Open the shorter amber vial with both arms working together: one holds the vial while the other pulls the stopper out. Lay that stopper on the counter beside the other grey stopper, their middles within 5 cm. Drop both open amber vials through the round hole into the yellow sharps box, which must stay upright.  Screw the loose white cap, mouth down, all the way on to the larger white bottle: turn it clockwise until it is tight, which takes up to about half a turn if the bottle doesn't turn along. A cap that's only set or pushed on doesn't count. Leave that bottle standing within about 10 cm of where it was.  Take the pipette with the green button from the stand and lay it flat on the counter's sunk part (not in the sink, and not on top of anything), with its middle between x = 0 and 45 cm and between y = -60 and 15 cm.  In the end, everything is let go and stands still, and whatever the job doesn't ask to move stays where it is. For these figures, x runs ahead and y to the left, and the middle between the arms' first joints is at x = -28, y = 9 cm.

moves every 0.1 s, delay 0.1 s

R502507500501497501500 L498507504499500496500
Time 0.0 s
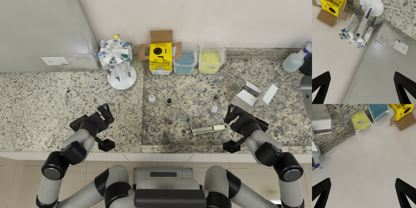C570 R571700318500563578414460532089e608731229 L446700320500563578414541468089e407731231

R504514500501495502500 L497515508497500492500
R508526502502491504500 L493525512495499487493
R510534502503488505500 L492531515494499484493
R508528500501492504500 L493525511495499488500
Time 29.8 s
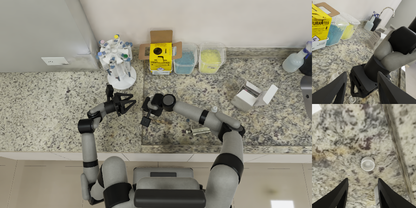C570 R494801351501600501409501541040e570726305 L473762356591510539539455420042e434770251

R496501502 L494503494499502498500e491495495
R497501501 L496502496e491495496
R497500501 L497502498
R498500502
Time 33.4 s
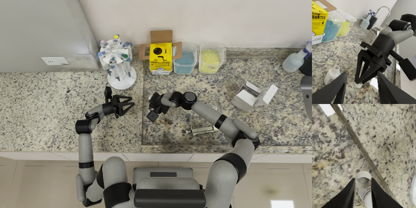C570 R490789350448585495426458553022e584731296 L471765353593508535534451420042e430767250

R504490497496503519490 L510503498497506498500
R506490499496504519490 L512505498496506498500
R507489501496504518490 L513507497495507498500
R510491500496504518490 L514508496495507498500
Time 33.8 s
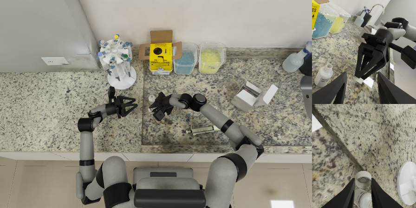C570 R490784349426567494442442558022e589735291 L476768352596506527526446420042e429766252

R511493501496505518490 L513508497495507498500
R512494501495505518490e504519484 L514507497495508498500
R511493500495504518490e501520485 L514506498495508498500
R511493500495504519490 L514504499495507499500
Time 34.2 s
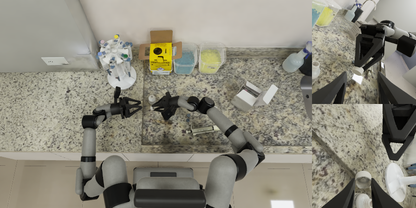C570 R493780349413549495459433562022e591740286 L480771350598504518517440422042e428765254

R510493500496504519490 L514503499495507499500
R509494501496504517490 L514501499496507498500
R507492502497504515490 L512500500496506498500
R504492501497503513490 L511499500497505499500
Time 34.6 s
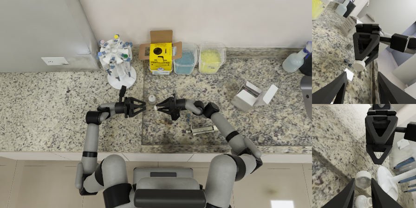C570 R497777349403523498481429567022e590746281 L486773349600501508507434425042e428763260

R503496501498502507490 L507499501499503500500
R504497502498502506490 L506499500499503500500
R504494503499502508490 L507499500498503499500
R505494503498502509490 L509499500497504499500
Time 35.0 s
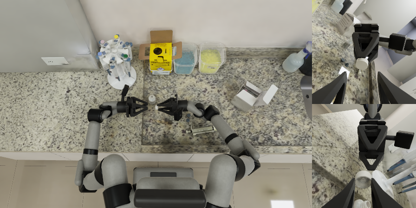C570 R499775349401512499491428569022e589749280 L488773349600501504503432427042e427762262

R504495502498502509490 L509498500498504499500
R504496502499502507490e495510495 L508498500499503500500
R502498502499502504490e496508496 L505498501
L503499501
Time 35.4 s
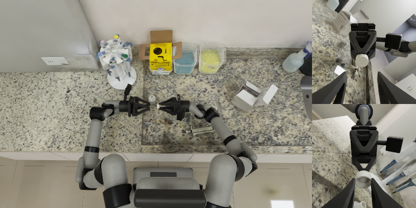C570 R500773349400501502500429570022e587752279 L491772349600499500500430429042e428762264

L502500500
R499498500 L502500500
R499498500 L502500500
L502500500
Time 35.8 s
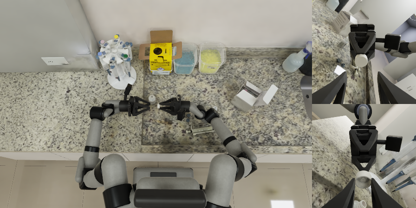C570 R500773349400501502501429571022e587752278 L491772349600500500500430429042e428762265

L502499500
hold
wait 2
L510501499
L520503499
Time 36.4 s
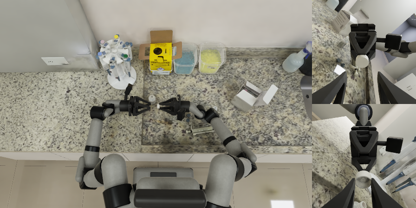C570 R500773349400500502501429571022e587752278 L492773349600500500500430429042e428762265

L525502499
L522500500
L515500501500499500495
L510500500500499500495
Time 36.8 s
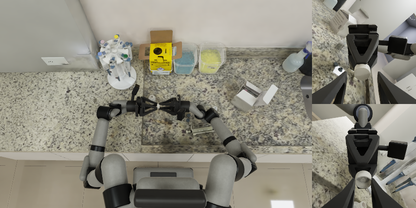C570 R500773349400500502501429571022e587752278 L500773349600499499499430429042e432764266

L504500501
hold
L500501500500500500475
L500501500500500500475
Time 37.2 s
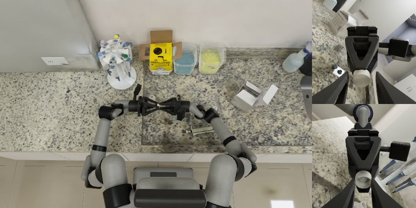C570 R500773349400500502501429571022e587752278 L502773349600499499499430429032e433765266

L500502500500500500486
L500501499500500500491
L500501499499500500491
L500500500500500500491
R500500500500500500516
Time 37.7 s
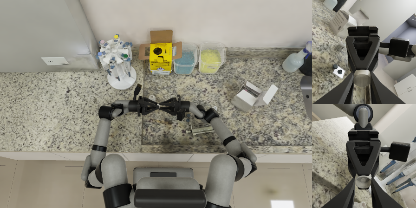C570 R500773349400500502501429571022e587752278 L502773349600499500499430429022e433765266

R500500501500500500516
R500500500500500500513
R501501500
hold
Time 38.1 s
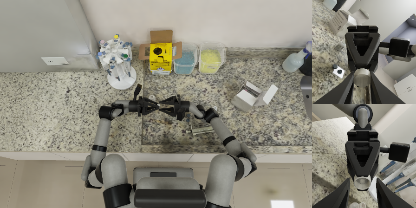C570 R500772349400500502501429571036e587752278 L502773349600499499499430429022e433765266

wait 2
R512501500 L499500501500500502490
R523501500 L499500503500500504490
R526510507494502498500 L498499507500500510490
R524518515488504496500 L497497510500500514490
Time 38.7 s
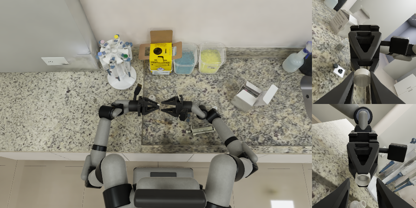C570 R504772349400499501502431572036e588751278 L502773349600502500502429429022e432764267

R513521519483504496500 L496495512501501518490
R506524519481504496500 L495496514501501520490
R503525520481504497500e492504505 L494495515502501521490
R501522520482504498500e490506505 L494494515502500521490
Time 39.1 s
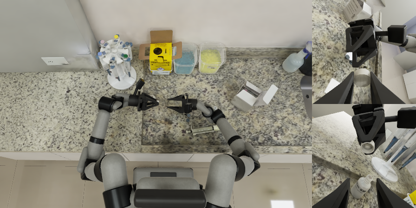C570 R510781356400506507503449586036e589749280 L501773354596526499518431430022e429758275

R498521520482505498500 L494494515501500521490
R499523519481505497500 L494494515501501521490
R494522516481505497512 L493494516502501521490
R488521512482504498512 L491495517502500521490
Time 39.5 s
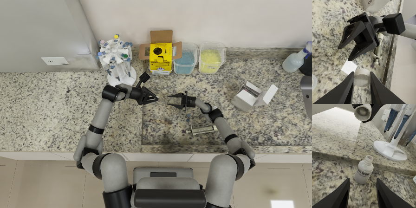C570 R511791364401512512509474596038e585751283 L499772359585552498535440428022e428748285

R482522508482504498520 L492495516501500521490
R481523508481505497514 L492495516501500521490
R487512506489504498508 L494495515502500521490
R496502505497502500500e496504499 L495496514502500520490
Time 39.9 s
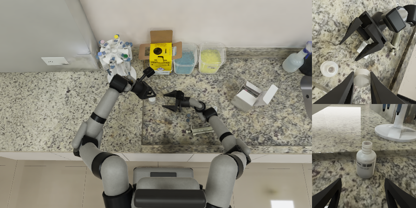C570 R505800367403518513513499599059e581751285 L495772364566575498551453428022e429735295

R501499504e499504498 L496500511501500520490e511465521
L496502510501500520490e514466520
R498500499 L497503507501500520490
R497500498 L497505507502500520490
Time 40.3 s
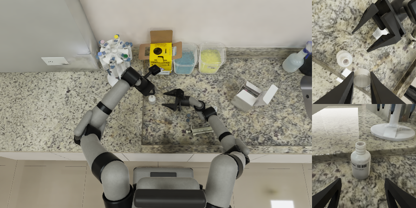C570 R505799369403518515516500599059e581752285 L493774368542591498562470428022e434724302

R498500499 L499509503501501519490
L500508502501501516490
L501504502501500512490
L500500503501500507490
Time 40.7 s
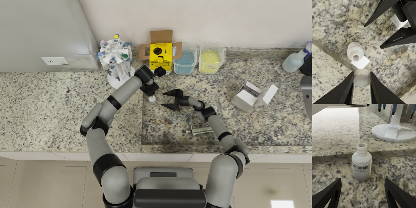C570 R504799368403518515515500599059e580752285 L492779369519598500567487427022e441717307

L500502501500500506490
L499504501500500508490
L501506500500501509490
L502504500500501509490
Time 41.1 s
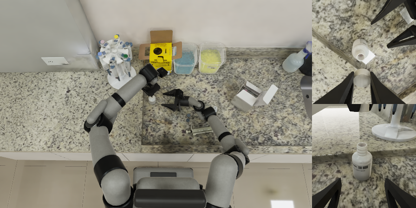C570 R504799368403518515515500599059e580752285 L491780369510599500569493427022e445714309

L501501500500500507490
L501499500500500503490
L501498501
hold
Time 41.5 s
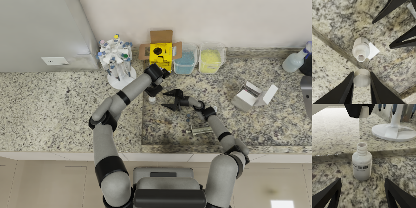C570 R504799368403518515515500599059e580752285 L492782369501600500568499427022e450711311

hold
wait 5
R492505500 L500501499
R484509501 L500502499
R479509501501501501500 L499504500
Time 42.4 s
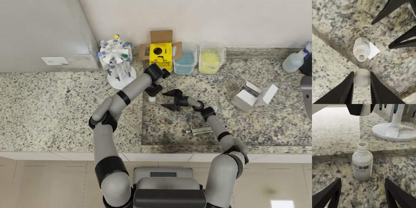C570 R503801368403518514514500599059e579752286 L492782369501600500568499427022e450711311

R481507502 L499505500
R485506504 L499506500e501491500
R489504504 L499506499e502488500
R492502504501502500495 L498502500
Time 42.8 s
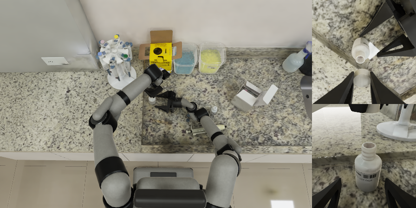C570 R495804367402518513513500599059e573755287 L492785368501600498568498427022e450710311

R494500505501502500495 L500498505
R495501504 L499501503
R494501504 L499503501e503489500
R497501504 L500503501e504486500
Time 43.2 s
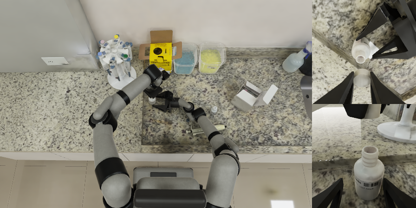C570 R492805368403518513513500599055e571755288 L491785368501600499568499427022e451708311

R498500505 L499500502
R498501505 L500500504
R499500504 L501502501
R501499504 L500502501e504491500
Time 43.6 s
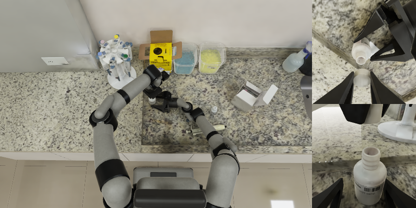C570 R490806368403518513513500599055e569756289 L491786368500600499568499427022e452705311

R502499504501502500473 Le504490500
R502499504501502500473 L500498502
R502499503500502500485 L502496504
R502498503500501500492 L502498502
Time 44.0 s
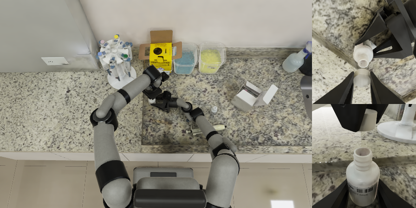C570 R490806368403518514514500599036e569756289 L491787368501600499568499427022e453703311

R501498502501501500492
R500499501501501500492
hold
hold
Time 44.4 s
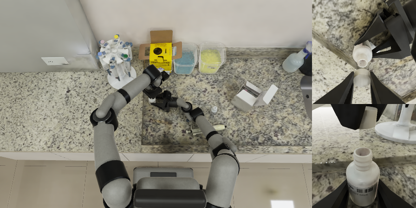C570 R490805369403518515515500599036e569756289 L491786368501600499569499427022e453703311

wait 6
L500505501
L501510501
L501513501
L500515499
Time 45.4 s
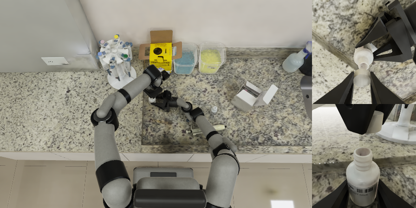C570 R490805369403518516516499599036e569756289 L492787370501600501568500427022e454703311

L499514499e506500501
L499509499e506496500
L500505498
L500503501
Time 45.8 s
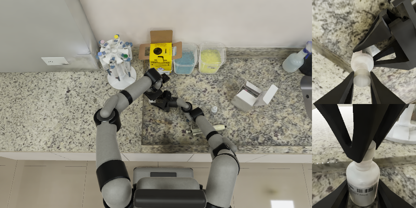C570 R490805369403518515516499599037e569756289 L491793369501600500568499427022e456705311

L500503501
L500505501
L500507501
L500507500
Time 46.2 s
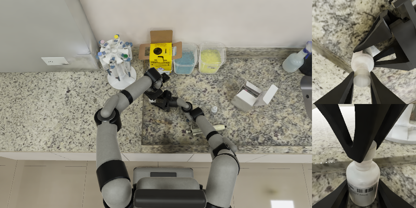C570 R490805370403518516516499599037e570756289 L492793369501600500568499427022e456704311

L499505500501517500490
L497504500500533501490e497480495
L498503500500540500490
L497503500500539500490
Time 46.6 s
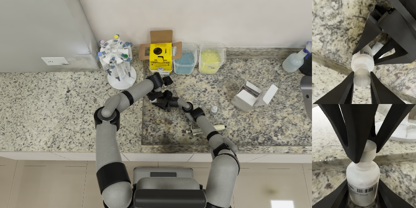C570 R491806370403519517517499599037e570756288 L493794369501600500544500410022e456700310

R498500499 L497503499500539500490
R498500498 L495503499500539501490
R498500498 L495503499500539501490
R498500498 L495503499501539501490
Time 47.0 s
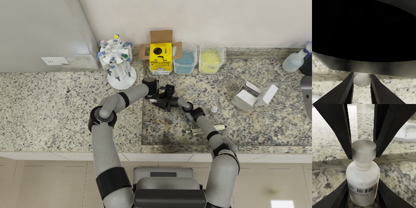C570 R491806370403519517517499599037e570756288 L493794370503600500488500401022e453694308

R498499498 L495503499501539501490e488503497
R498499498 L495503499500539502490e489507498
R498500499 L495504498499538501490
L495503499499537501490
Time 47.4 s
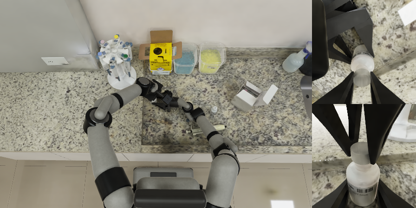C570 R491806370403519517517499599037e570756288 L493794369502600500441501419022e450694307

L496502501500538501490
L498502501500538501490
R502501501 L498502501500538500490e508514506
R502501501 L498502501501538500490e510516507
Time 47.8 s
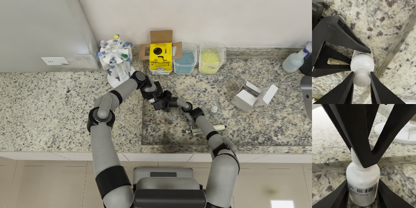C570 R490805369403518516516499599037e569756289 L492794369501600499405500470022e453696308

R502502500 L498503501500538500490
L498503501500538501490
L499503501501538501490
L500503500501538501490e502519504
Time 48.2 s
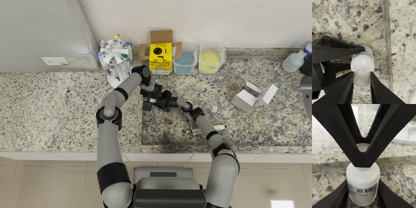C570 R490805369403518516516499599037e569756289 L492794369501600499404501527022e458701311

L500502500500539501490e497520502
L500503500500540500490
R499500498 L500500500500500500490
L500500500500500500490
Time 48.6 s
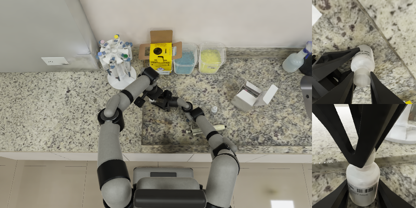C570 R490805370403518517517499599037e570756289 L492794369501600499423501564022e459706312

L501500500499503498490
L499500501500504500490
hold
L500501501501505500490
